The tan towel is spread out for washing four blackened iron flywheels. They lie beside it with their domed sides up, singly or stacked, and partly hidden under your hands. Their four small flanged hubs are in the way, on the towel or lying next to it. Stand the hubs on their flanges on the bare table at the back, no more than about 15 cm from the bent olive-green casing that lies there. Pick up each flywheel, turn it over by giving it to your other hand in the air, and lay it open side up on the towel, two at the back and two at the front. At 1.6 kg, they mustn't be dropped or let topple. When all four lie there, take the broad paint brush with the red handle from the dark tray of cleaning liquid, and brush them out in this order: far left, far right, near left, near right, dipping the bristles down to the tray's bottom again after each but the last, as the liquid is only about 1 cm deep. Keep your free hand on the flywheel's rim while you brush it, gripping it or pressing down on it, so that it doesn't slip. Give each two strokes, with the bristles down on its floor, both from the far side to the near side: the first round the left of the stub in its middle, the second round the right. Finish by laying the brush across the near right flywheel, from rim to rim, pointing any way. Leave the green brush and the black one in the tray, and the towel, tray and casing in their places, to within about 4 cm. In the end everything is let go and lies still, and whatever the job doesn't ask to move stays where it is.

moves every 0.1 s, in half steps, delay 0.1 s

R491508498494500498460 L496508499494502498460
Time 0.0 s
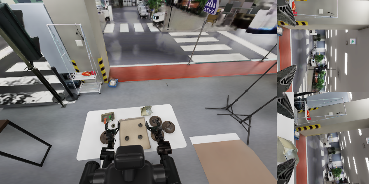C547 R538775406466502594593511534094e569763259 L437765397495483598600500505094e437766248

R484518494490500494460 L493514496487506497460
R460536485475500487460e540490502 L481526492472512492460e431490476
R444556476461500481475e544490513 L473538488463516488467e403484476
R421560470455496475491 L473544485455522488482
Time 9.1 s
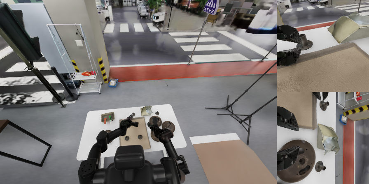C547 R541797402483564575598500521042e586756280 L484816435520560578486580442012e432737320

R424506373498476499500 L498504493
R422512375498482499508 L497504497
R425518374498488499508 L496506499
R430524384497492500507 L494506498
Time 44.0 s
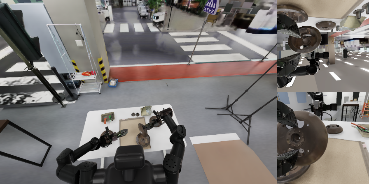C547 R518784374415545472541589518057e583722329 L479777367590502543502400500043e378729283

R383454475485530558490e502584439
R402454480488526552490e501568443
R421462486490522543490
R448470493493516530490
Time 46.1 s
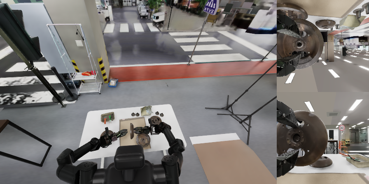C547 R491777368400501493501600500057e582742313 L478776367590500544500400500043e378730283

hold
L516504500
L528506500
L541506498
L544506498500502497500
L541504498
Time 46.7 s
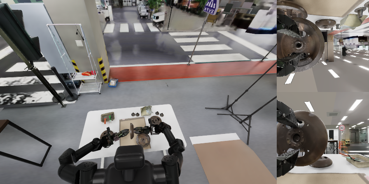C547 R491777368400501493501600500057e582742313 L484777368590499544500400499043e380732283

L534504500
L517504501499500502460
L510502498499500502460
L503502500500500500467
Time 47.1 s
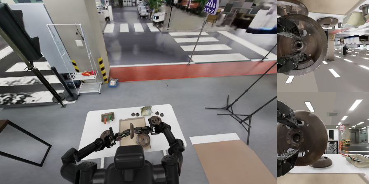C547 R491777368400501493501600501057e582742313 L489777368590499544499400500029e382734285

L501500498498500499477
L501500498498500499477
L503500497498500499477
hold
hold
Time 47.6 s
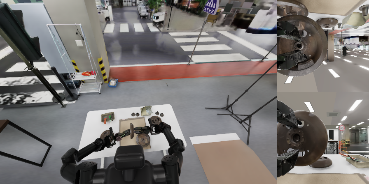C547 R491777368400501493500600501057e582742314 L489777368590499544499400500024e382734285

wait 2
R500500500498500499514
R500500500498500499509
R500500500500500500508
R500506500
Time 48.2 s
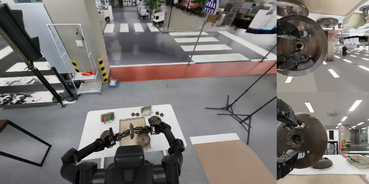C547 R491776368400500493500600500063e582742314 L489778367590499544499400501024e382734285

R500506500
R500506500
R504506501500500500511
R507506501500500500511
R512504502500502497520
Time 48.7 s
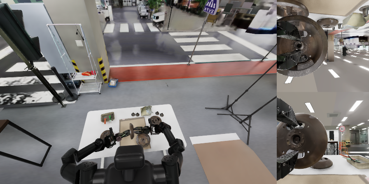C547 R491776368400499492499600500065e582742314 L489778367590499544499400500024e382734285

R517504501500502497518 L502496501
R530510502500500497511 L500494503
R540518502e525480505 L498494506
R543530499498500490500e527478505 L494490513503500505490
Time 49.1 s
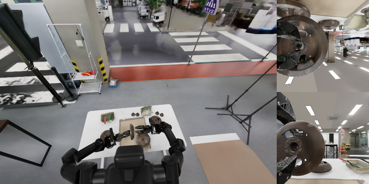C547 R493772369400495493495600502084e584741314 L490780366590501543500400502024e382734285

R545538493496500489500 L493488518504500511490
R568536500497500487500 L487492528505502525490
R591538506500500482500 L485492534507506535490
R603546529507498464488 L476492548509508549490
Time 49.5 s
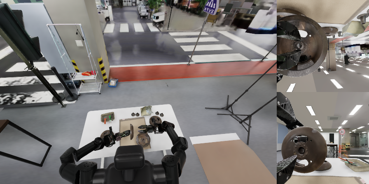C547 R502773370400497492497600502084e588736316 L487783368590515542515401502024e381731286

R600552545514498449488 L472492558509508557490
R590544560522498443490 L469490562511508562490
R588550563523496438500 L470488564513510563490
R584548565523496438500 L473490563513510563490
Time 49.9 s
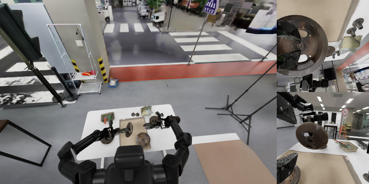C547 R519779380405529492527595516073e592726321 L480788376577552536557418497024e380724293

R584546565521496437500 L474494565510510563490
R587546565521498437500 L467500567508508565490e548484574
R585544566523498438500 L466498568510508566490e558484577
R588544563523496438500e492460522 L469496568510506563490
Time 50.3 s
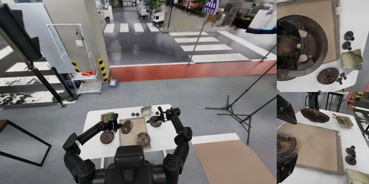C547 R533785395424565498561572533072e591716327 L473792385547582533588454488024e387720306

R586544562523496438500e488464521 L471496569509506560490
R592544564524496437500 L474516556507506550490
R593544563523498438500 L474532546506504542490
R586542559522498443500 L478552529504500527490
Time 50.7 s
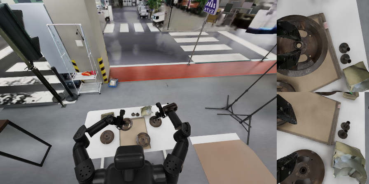C547 R547791409455589511582536545072e588710332 L469796394515593535598491480024e400717319

R583542554521498444500 L483562520503498513490
R567554535513498459500 L486562514503496505490
R547564519506500474500 L487558510502496504490
R546566502501504483500 L489540509
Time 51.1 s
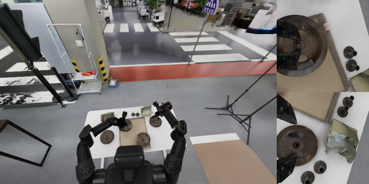C547 R556797420481595523586505551072e583711334 L468808396509593535598499479024e406720322

R536558491499504489500 L490522512503496503490e509518495
R536538491498504490500 L489512517504496501490e507514495
R533524491498504490500 L490510515504494501490
R532516493499502492500 L491502514503496503521
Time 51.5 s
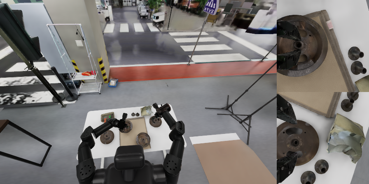C547 R557803420484596523586502551072e580713334 L468814396509593535598499479024e408723321

R534514494498502493500 L490498512503496503521
R534516494498504493500 L487500510502496504519
R535514496499504492500 L483510499499498504508
R521512494 L481512497
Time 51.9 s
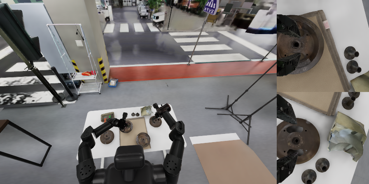C547 R559804420485596523587501550072e580713334 L469813398510592537598498480043e408724321

R514508496 L480512499500498506500
R507504498 L484510500
R506502500 L493506496
R506502500 L496504499
